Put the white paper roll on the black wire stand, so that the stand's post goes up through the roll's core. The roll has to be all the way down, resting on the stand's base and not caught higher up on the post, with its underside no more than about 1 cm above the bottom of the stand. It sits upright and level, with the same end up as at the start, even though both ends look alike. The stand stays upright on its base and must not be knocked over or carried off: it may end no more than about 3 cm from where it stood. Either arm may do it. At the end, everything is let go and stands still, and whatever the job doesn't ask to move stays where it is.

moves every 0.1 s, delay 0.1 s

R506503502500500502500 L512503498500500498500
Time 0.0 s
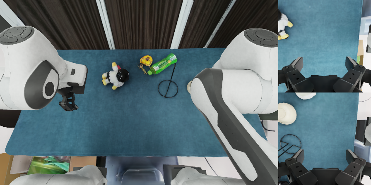C566 R561644303499600496498496400085e559557188 L436642306500600499499499400085e433558188

R512506503500500503500 L524506495500500497500
R522512506500500506500 L543511493500500495500
R527514508500499507500 L552514492501499493500
R531515509500499508500 L560516493501499491500
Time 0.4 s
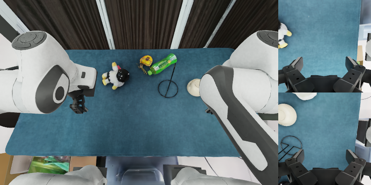C566 R571649305491600496498496400085e561555193 L454647303508600499499499400085e432558188

R533514510500499509500 L562517494501499491500
R533514510501499509500 L565516496500499492500
R534514510501499509500 L566516498500499492500
R533514509500499509500 L566516500500499491500
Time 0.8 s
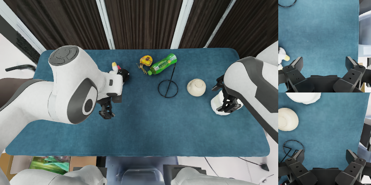C566 R583654309480598497500497400085e564552202 L478653301519598499500500400085e430556193

R533513510500499509500 L565516501500499491500
R533513511500499509500 L565516502500499491500
R533512511500500509500 L566515503500499491500
R532512510500499509500 L566515504500499491500
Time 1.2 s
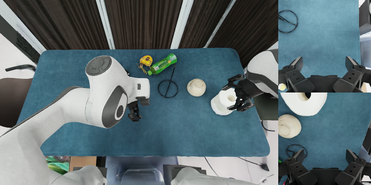C566 R599661313466594497500497400085e569550219 L508660301533594500501500400085e434551209

R533513511500499509500 L565515505500499491500
R533513510500499509500 L566516507500499491500
R533513511500499509500 L566516508501500491500
R533513511500499509500 L565516509501500491500
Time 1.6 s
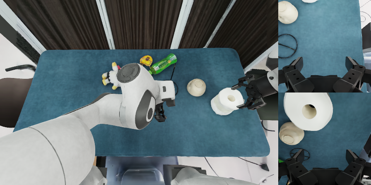C566 R613666316455589497502498400085e573553238 L536666303545589501501500400085e445551228

R534513510501499509500 L565516509500499491500
R534514510501499509500 L565517511500499491500
R533514510500499509500 L565517513500499491500
R532515511500499509500 L565518515500499491500
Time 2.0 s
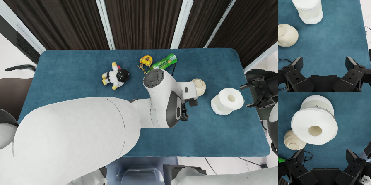C566 R626672319445584497502499400085e579560256 L559672307554584501502500400085e457556244

R532516512500499509500 L564518516500500490500
R532517510501499509500 L563519520501500490500
R531518510501499509500 L561520522501499491500
R524519509500500509500 L550520525500499492500
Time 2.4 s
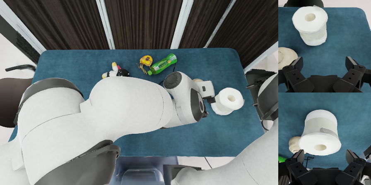C566 R640681323434575498503500400085e590574272 L588682315566575502503500400085e472570262

R517519509500499507500 L541519525500499493500
R507515506500499505500 L524514522500499495500
R500510504500500503500 L514510517500500496500
R497504501 L505504507
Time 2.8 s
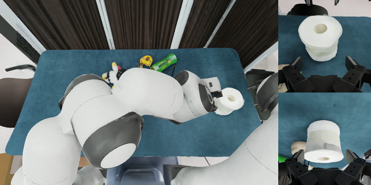C566 R643687325430571497504499400085e597582276 L597687322570571502503500400085e478580271

L501501503
hold
L501500498
hold
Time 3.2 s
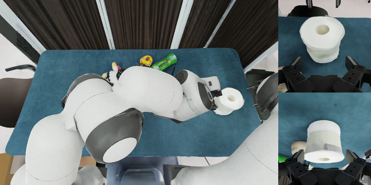C566 R643687325429571497504500400085e597583277 L597687323571571502503500400085e478581273

hold
R497506503 L508506503
R494511505 L516512506
R488521504 L523521506
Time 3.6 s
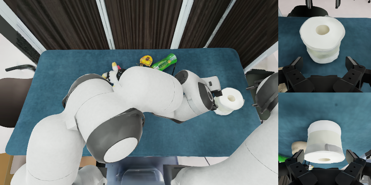C566 R641690326429571497504500400085e597583277 L601690324571570502503500400085e481585273

R483526501 L522527504
R483524499 L518523502
R486518499 L515518502
R492509500501500500473 L511509502500499500473
